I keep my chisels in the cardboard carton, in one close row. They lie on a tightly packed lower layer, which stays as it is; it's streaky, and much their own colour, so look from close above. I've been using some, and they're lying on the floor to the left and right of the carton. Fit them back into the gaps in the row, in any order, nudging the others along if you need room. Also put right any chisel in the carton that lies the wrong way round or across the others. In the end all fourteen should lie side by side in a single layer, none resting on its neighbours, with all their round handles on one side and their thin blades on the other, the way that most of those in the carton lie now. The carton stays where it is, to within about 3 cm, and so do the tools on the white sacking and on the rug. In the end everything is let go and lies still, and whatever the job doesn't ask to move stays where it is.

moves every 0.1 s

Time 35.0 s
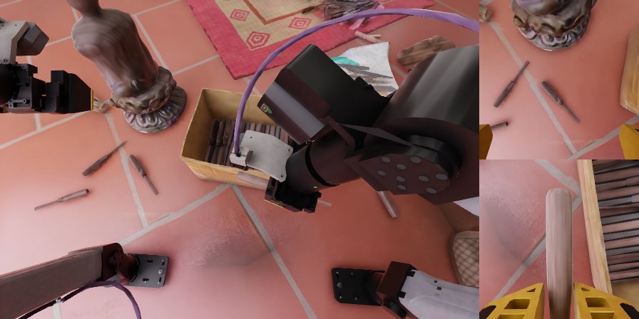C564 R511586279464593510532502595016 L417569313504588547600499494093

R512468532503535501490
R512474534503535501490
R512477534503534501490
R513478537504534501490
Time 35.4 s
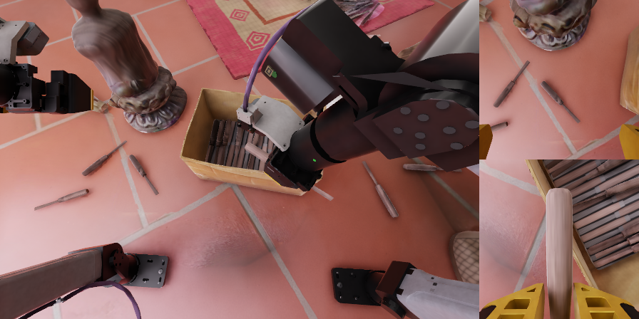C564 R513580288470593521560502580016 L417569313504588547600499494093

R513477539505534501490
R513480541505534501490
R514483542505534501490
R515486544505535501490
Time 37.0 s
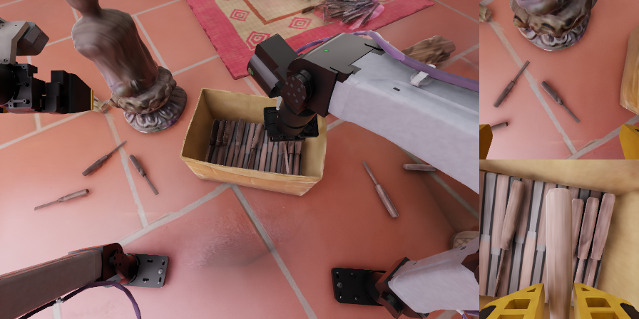C564 R521604318504594533600496500016 L417569313504588547600499494093

R501512523512511502490
R501510522512510502490
R502511519510509501490
R502508518509509501490
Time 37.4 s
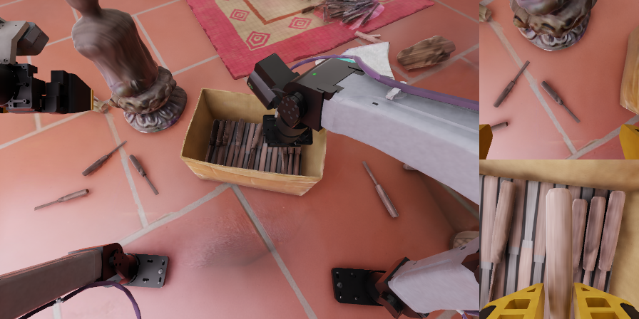C564 R521611319504594535600497496016 L417569313504588547600499494093

R501504518509508501490
R502503517509508500490
R503503516508507499490
R503502515508507499490
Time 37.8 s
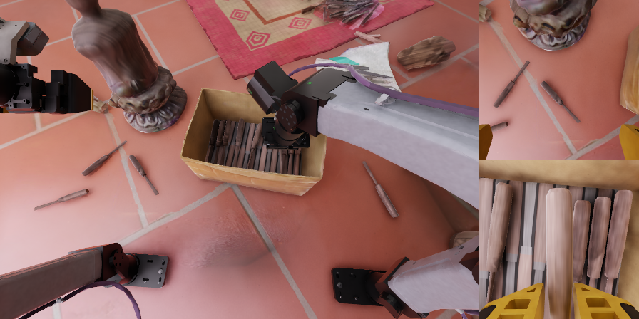C564 R521614320504593536600498493016 L417569313504588547600499494093

R502502515508507499490
R502503514507507499490
R502500514507506499490
R502497513507506499490
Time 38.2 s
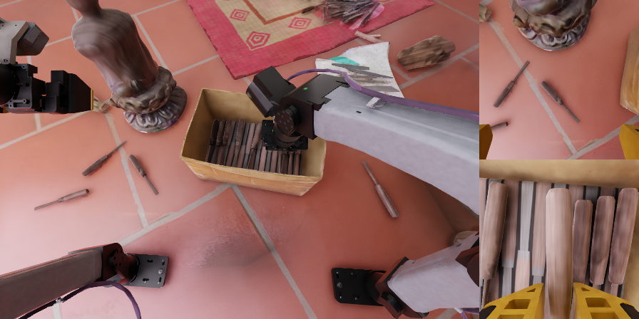C564 R521616320505593536600498492016 L417569313504588547600499494093

R503495513507505499490
R503494513507505499490
R503494512507505499490
R503494512507505499490
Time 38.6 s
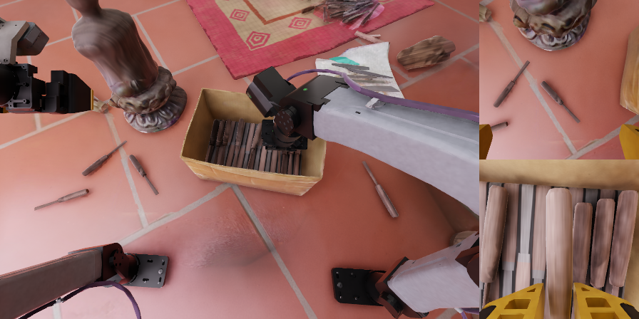C564 R521616321506592538600498491016 L417569313504588547600499494093

R503494511506504499490
R502495508504503499490
R501497505503502500490
R500497503
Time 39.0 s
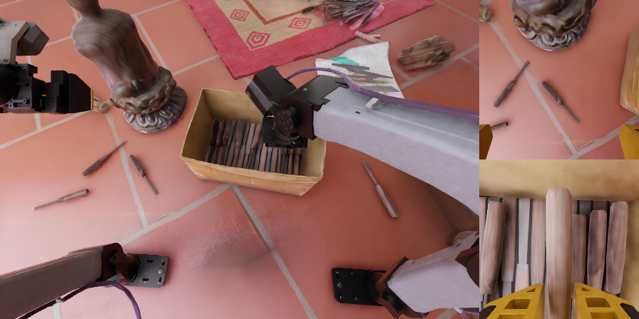C564 R522616323508591541599497488016 L417569313504588547600499494093

R499498502
hold
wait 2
R499504500
R499507501
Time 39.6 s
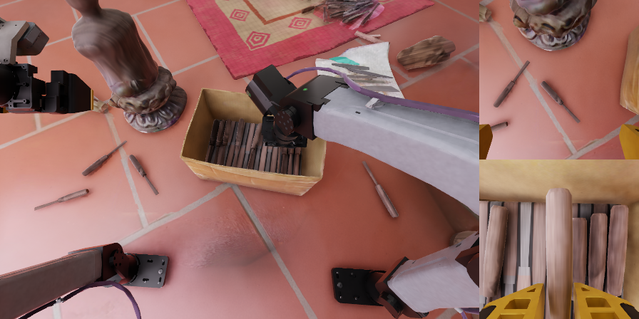C564 R522615324507590543599498487016 L417569313504588547600499494093

R499511501
R500514499
R500515499
R500514498
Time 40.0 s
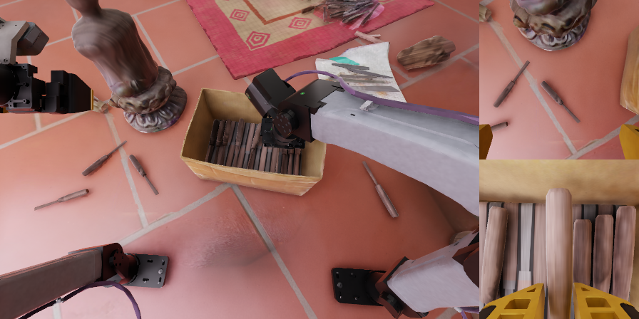C564 R521617324507590543599498487016 L417569313504588547600499494093

R500514499
R501513498
R501511498
R501508498
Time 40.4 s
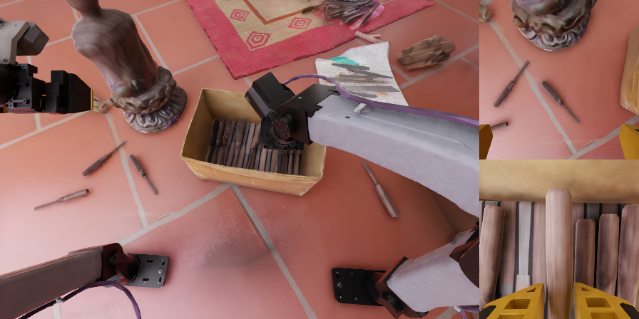C564 R521620324507590543599499487016 L417569313504588547600499494093

R501506498
R501506497
R502506497
R502505497498501499514
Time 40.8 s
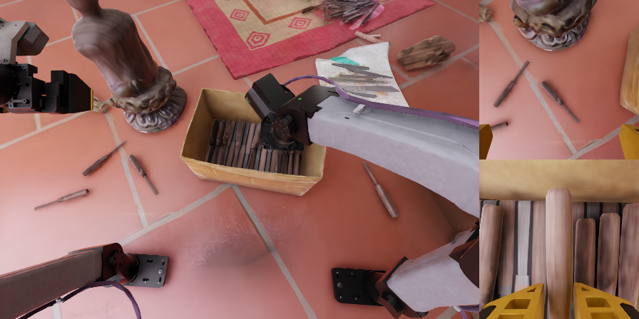C564 R521620324507590543599498487017 L417569313504588547600499494093

R501504498
R501502498
R500501499499500500491
R500500499499500500491
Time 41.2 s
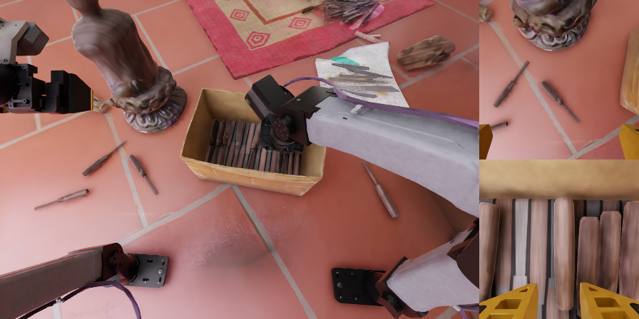C564 R521621324507590542599498487023 L417569313504588547600499494093

R500500499499500500494
hold
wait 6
R499493500
R499487500
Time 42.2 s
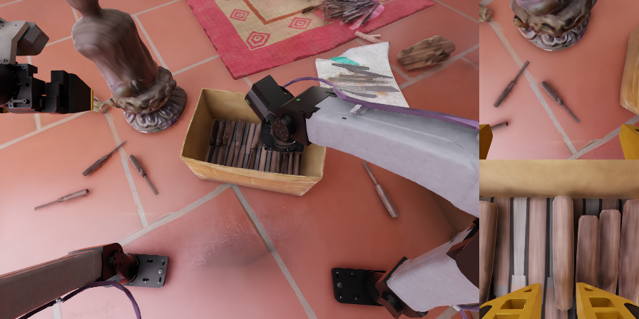C564 R522621324508590542599498486020 L417569313504588547600499494093

R503470499500501501500
R507455497501503501500
R514439494501505501500
R519426490501507501500
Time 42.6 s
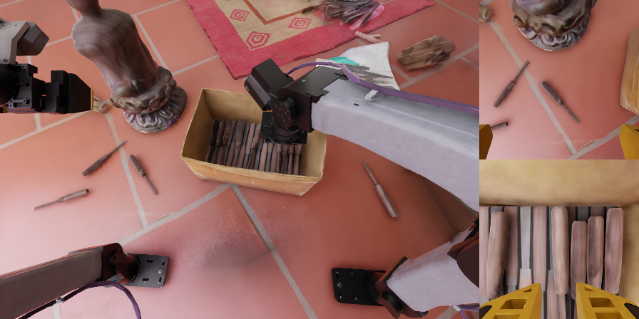C564 R522611325509591541599497484020 L417569313504588547600499494093

R527418486501511501500
R533417481500514501500
R543432474498519499506
R550446470497523498506
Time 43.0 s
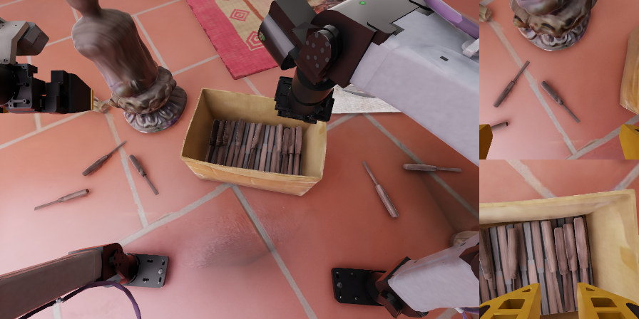C564 R529589324512591540595501470023 L417569313504588547600499494093

R553466467496526498508
R551476469498527498505
R548486471499528499506
R545493474500528499500
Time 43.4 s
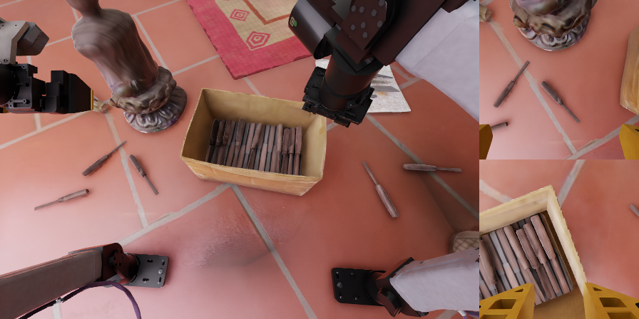C564 R542584317522592531584498446031 L417569313504588547600499494093

R543502474500528499506
R541507475500528499505
R539509477501528500506
R537509478501528500500
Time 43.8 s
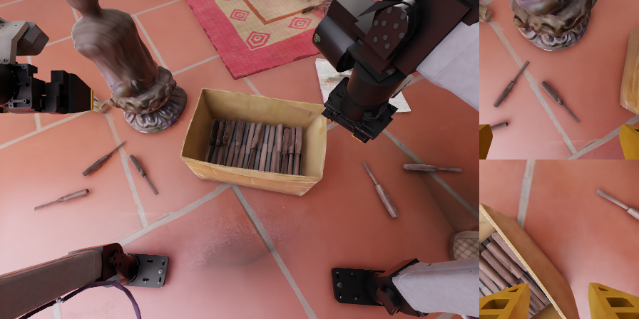C564 R553589312529593521565496424038 L417569313504588547600499494093

R536511480502528500506
R534514481502527500505
R533516481503527501506
R531517484504527501500
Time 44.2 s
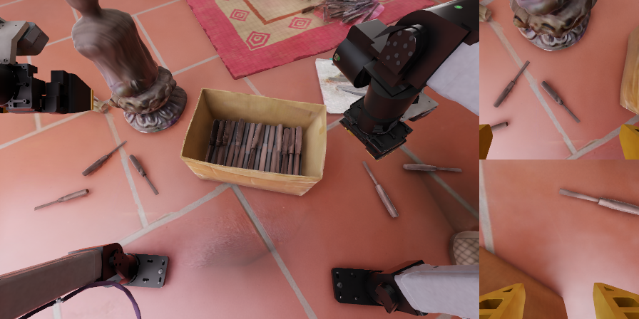C564 R564596307535593508541493409045 L417569313504588547600499494093

R528517485505527502506
R527518486506527502500
R526520486506527502506
R525520486505527503500
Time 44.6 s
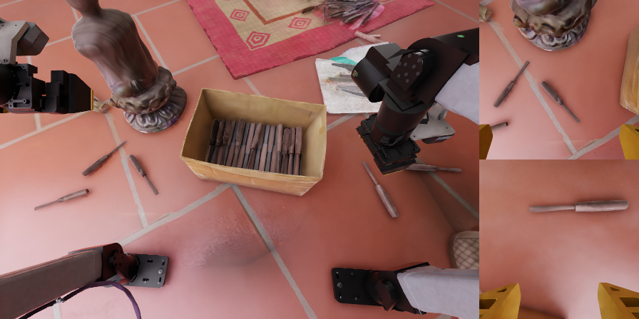C564 R573602303536593500518493402051 L417569313504588547600499494093

R524520487505527503506
R523521487505527503500
R523521486505527503506
R523522486506526503500
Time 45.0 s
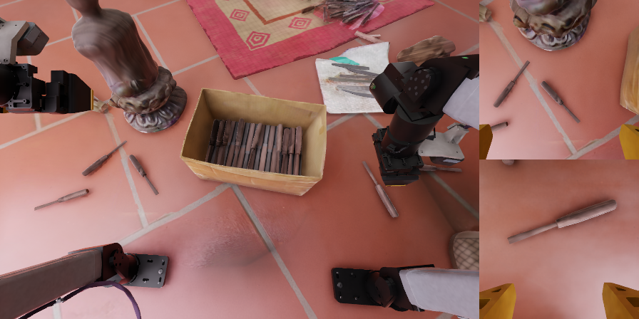C564 R583612298534594489486493401059 L417569313504588547600499494093

R521520487506525503506
R517517489506522503500
R513513491505518502500
R507507494505511502500
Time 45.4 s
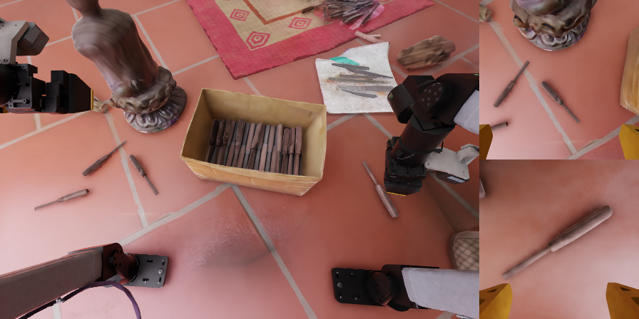C564 R590618296529594484464496407064 L417569313504588547600499494093

R505507493504509502500
R505506493503508502500
R505507492502508501500
R505506492502508501500
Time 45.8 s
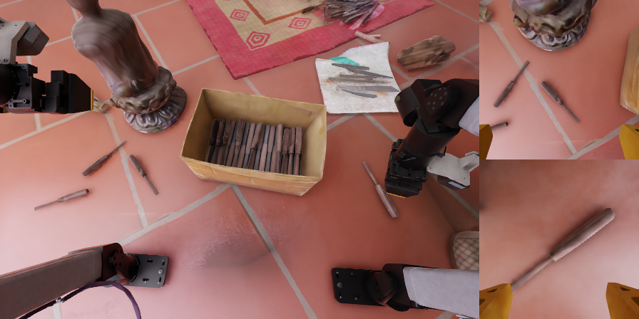C564 R593620295527595484456498410064 L417569313504588547600499494093

R504506492501507501500
R504506491501507502500
R504507491501506502500
R502507491500505502500
